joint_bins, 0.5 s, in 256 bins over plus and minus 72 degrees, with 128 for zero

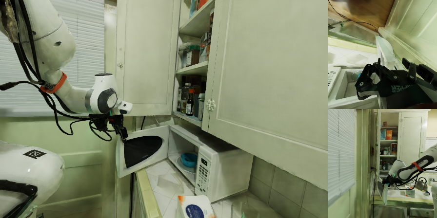R joints 39 -31 -11 -160 -11 156 42, 393 231 246, 36 23 -90, 3 97 25, 80. Camera 53 -404 503, 71 69 -13, 70 -71 7

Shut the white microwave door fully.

115 118 124 120 124 125 121 230
